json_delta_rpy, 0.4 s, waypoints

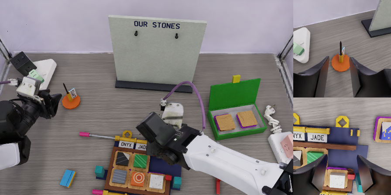R 306 -57 86, 57 -2 -82, -8 -100 -4, 55. L 468 299 140, 93 -34 -11, -35 -94 -1, 35. Camera -11 2 861, 54 -1 -84, -1 -100 1

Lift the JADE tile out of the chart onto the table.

{"right": {"position": {"x": -30.4, "y": 69.5, "z": -16.9}, "rotation": {"roll": -1.8, "pitch": 0.4, "yaw": -3.1}, "grip": 0.64}, "left": {"position": {"x": -0.1, "y": -0.2, "z": -0.1}, "rotation": {"roll": -0.1, "pitch": 0.0, "yaw": 0.0}}}
